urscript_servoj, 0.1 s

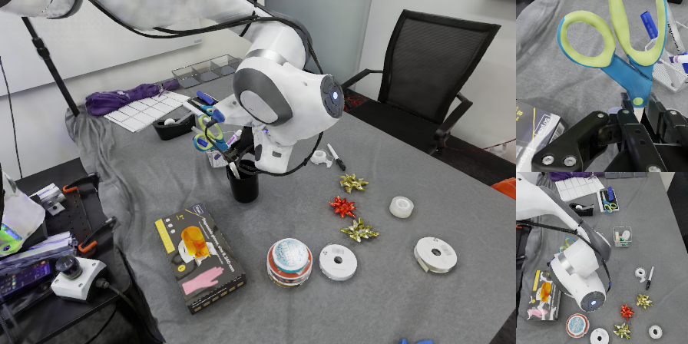R joints -14 46 -28 -84 43 80 22, 515 -202 170, -22 72 -66, 96 27 -3, 21. Camera 264 -721 618, 40 62 -67, 82 -57 -5
servoj([-0.2435, 0.8062, -0.4859, -1.4651, 0.7456, 1.3985, 0.3770])
rq_move(193)

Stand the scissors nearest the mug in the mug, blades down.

servoj([-0.2641, 0.8854, -0.4569, -1.4057, 0.7876, 1.4398, 0.3656])
rq_move(255)
